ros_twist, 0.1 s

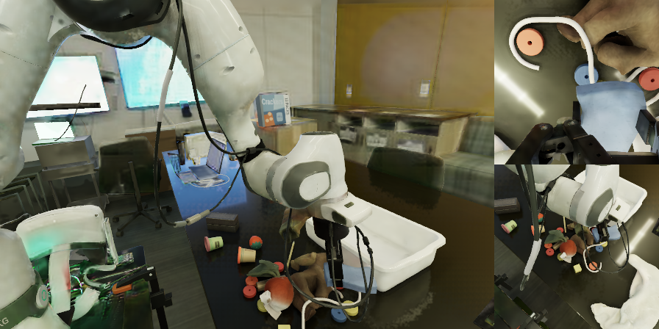R 621 -69 116, 11 -9 -99, 63 78 0, 56. Camera 261 -432 555, 36 88 -30, 92 -40 -7

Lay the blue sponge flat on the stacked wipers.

twist: {linear: {x: -0.031, y: 0.114, z: 0.005}, angular: {x: 0.00, y: 0.00, z: 0.00}}
gripper: {position: 0.016}
